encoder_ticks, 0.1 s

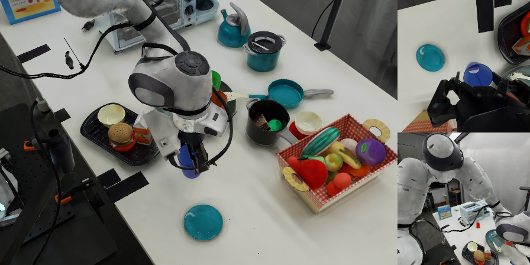R joints 22 30 -44 -131 42 147 -43, 464 -217 67, -1 2 -100, 20 98 2, 88. Camera 102 -756 982, 37 51 -78, 81 -58 0
2296,2390,1550,557,2520,3718,1560,88

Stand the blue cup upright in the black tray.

2295,2393,1553,551,2524,3741,1548,88
